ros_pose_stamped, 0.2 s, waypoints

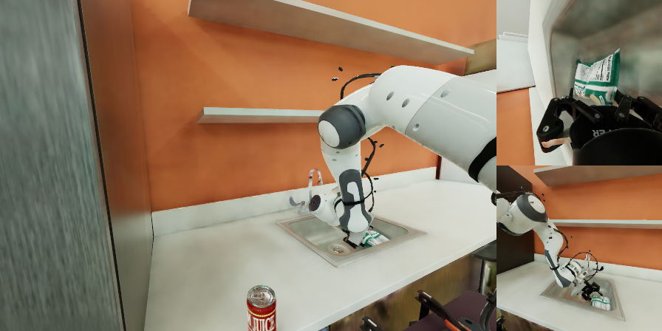R 541 -339 55, -5 -82 -57, 0 58 -82, 88. Camera -49 456 513, 92 -37 -13, -38 -93 -4
pose: {position: {x: 0.5410, y: -0.3388, z: 0.0554}, orientation: {x: -0.011, y: -0.887, z: 0.461, w: 0.020}}
gripper: {position: 0.0876}

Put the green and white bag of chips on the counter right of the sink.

pose: {position: {x: 0.5394, y: -0.3430, z: 0.0505}, orientation: {x: -0.007, y: -0.890, z: 0.455, w: 0.025}}
